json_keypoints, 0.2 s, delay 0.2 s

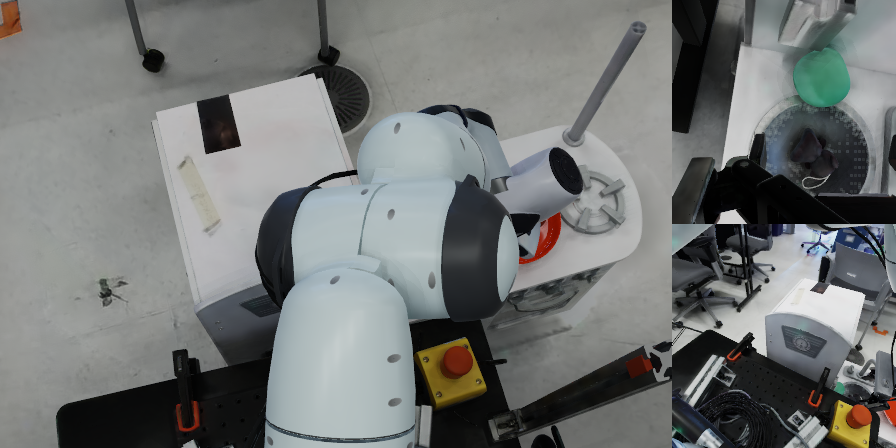R 496 -251 -252, 7 45 -89, 96 21 19, 88. Camera 101 -22 910, 38 -7 -92, -19 -98 0
{"arm": {"points": [487.2, -304.4, -145.5, 444.4, -262.2, -262.5, 547.9, -239.4, -242.4]}}

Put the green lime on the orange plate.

{"arm": {"points": [499.6, -281.0, -178.0, 451.9, -224.9, -287.2, 556.6, -204.7, -268.9]}}
